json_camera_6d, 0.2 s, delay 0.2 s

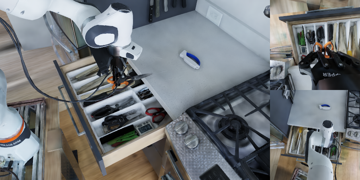R -81 -38 986, -10 68 72, -40 -69 60, 31. Camera 798, 0 -66 -75
{"arm": {"position": [-0.081, -0.038, 0.986], "rotation": [-0.911, 0.227, -0.343, -0.399, -0.694, 0.599], "gripper": 0.031}}

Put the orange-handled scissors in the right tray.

{"arm": {"position": [-0.152, 0.000, 1.004], "rotation": [-0.901, 0.219, -0.374, -0.415, -0.685, 0.599], "gripper": 0.000}}
